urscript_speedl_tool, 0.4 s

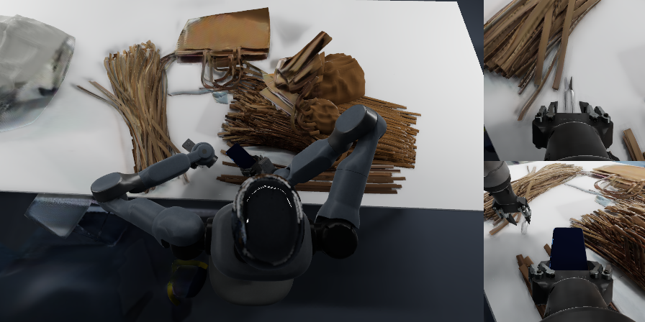R 2 1142 386, -50 71 50, 72 1 70, 82. L -253 1190 406, -27 94 20, 62 1 79, 48. Camera 1215, -2 95 33, 100 2 0

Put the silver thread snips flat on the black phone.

speedl(in_tool([0.000, 0.000, 0.000, 0.00, 0.00, 0.00]), a=5) # right
rq_move(153) # right
speedl(in_tool([0.002, 0.000, 0.022, -0.02, 0.01, 0.00]), a=5) # left
rq_move(162) # left
